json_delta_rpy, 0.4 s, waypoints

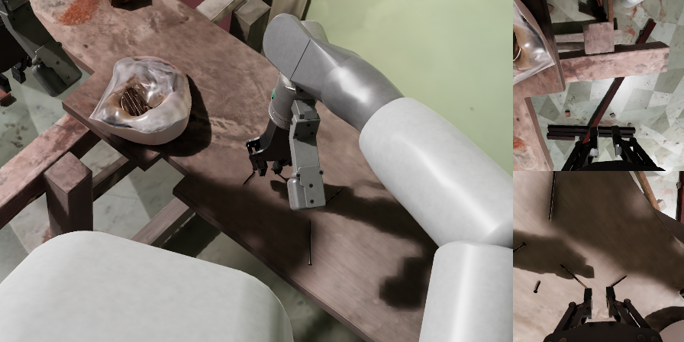R 515 -53 31, -2 0 -100, -46 89 1, 18. L 480 326 111, 0 -1 -100, -90 43 0, 18. Camera -5 -7 876, 52 -3 -86, 24 -96 17

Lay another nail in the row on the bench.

{"right": {"position": {"x": 6.4, "y": -28.5, "z": -8.1}, "rotation": {"roll": -0.1, "pitch": -1.5, "yaw": 32.5}}, "left": {"position": {"x": 0.2, "y": 0.3, "z": 0.2}, "rotation": {"roll": 0.0, "pitch": 0.0, "yaw": 0.1}, "grip": 0.25}}
